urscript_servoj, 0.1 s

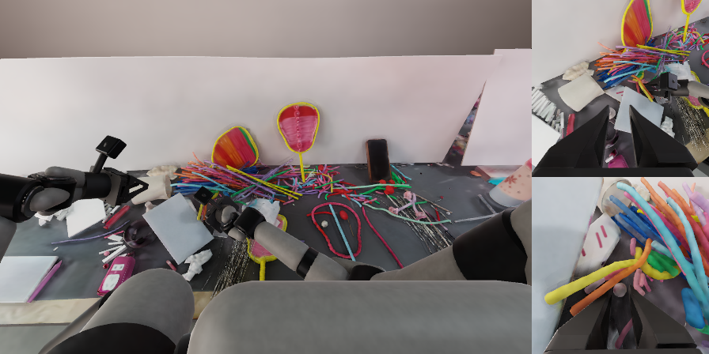R joints 1 -7 -53 -84 -18 37 -8, 464 250 15, 50 63 -59, 84 -51 17, 25. L joints 45 65 74 -133 56 56 -43, 420 394 204, 65 -31 -69, -42 -91 1, 30. Torso joints 590. Base. Camera 66 61 592, 70 0 -71, 0 -100 0
servoj([0.0212, -0.1307, -0.9263, -1.4708, -0.3180, 0.6406, -0.1344]) # right
rq_move(185) # right
servoj([0.7818, 1.1377, 1.2852, -2.3231, 0.9792, 0.9743, -0.7589]) # left
rq_move(171) # left
set_torso([0.590])
set_base([0.000, 0.000, 0.0000])

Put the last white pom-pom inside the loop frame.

rq_move(200) # right
rq_move(170) # left
set_base([0.000, 0.000, 0.0006])
